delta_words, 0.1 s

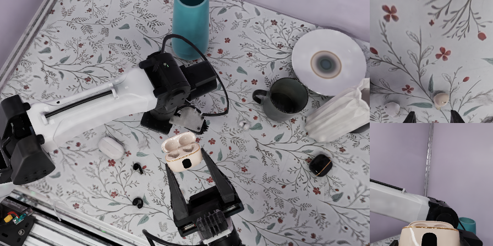R 5 460 66, -39 -39 83, 92 -9 39, 54. L -59 711 215, -14 99 5, -33 0 -94, 32. Camera 757, 0 96 27, 100 0 0

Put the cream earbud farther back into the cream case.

R close 4 L left 7 up 9 near 5 tipaway 1 tipleft 2
